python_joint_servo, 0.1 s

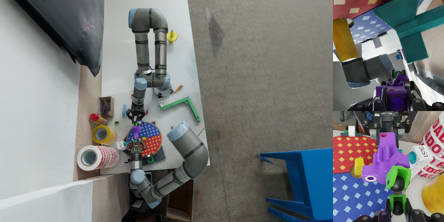R joints -25 -51 -155 -22 77 -13, 316 -83 200, 47 49 -73, 87 -38 31, 22. L joints -77 -101 -117 -124 34 3, 345 20 208, -34 -93 -17, 87 -38 31, 27. Camera 219 244 1429, -11 -24 -96, -91 42 0
right.servo_j([-0.437, -0.896, -2.703, -0.392, 1.348, -0.226])
right.gripper.move(0.022)
left.servo_j([-1.351, -1.756, -2.051, -2.170, 0.597, 0.052])
left.gripper.move(0.027)

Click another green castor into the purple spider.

right.servo_j([-0.433, -0.918, -2.698, -0.375, 1.345, -0.223])
right.gripper.move(0.000)
left.gripper.move(0.000)
